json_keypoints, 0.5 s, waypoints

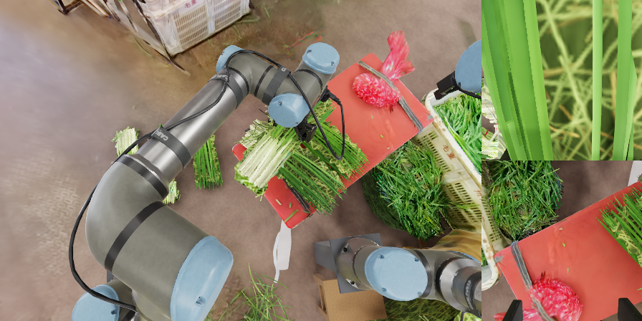R 406 -575 712, 0 1 -100, -4 100 1, 87. L 421 -183 526, -19 12 -98, -76 -65 7, 88. Camera 148 -20 1329, 25 -1 -97, -13 -99 -2
{"right": {"points": [405.3, -575.5, 831.8, 408.0, -628.2, 711.4, 403.7, -521.0, 712.2]}, "left": {"points": [443.3, -197.4, 643.1, 380.2, -217.9, 529.6, 462.0, -148.3, 522.5]}}

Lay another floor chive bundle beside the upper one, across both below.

{"right": {"points": [405.2, -575.5, 831.7, 407.9, -628.2, 711.3, 403.8, -521.0, 712.1]}, "left": {"points": [425.3, -177.8, 650.2, 368.9, -207.0, 535.1, 450.3, -137.0, 527.7]}}
